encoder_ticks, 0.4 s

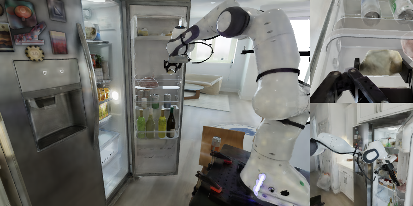R joints -26 24 -5 -86 -12 141 22, 677 -435 1218, 35 -38 -86, 74 68 0, 62. Camera 73 629 1342, 55 -78 -30, -81 -58 2
1748,2326,1987,1065,1913,3650,2301,62

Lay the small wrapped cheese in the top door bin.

1707,2529,2010,1354,1959,3535,2247,23
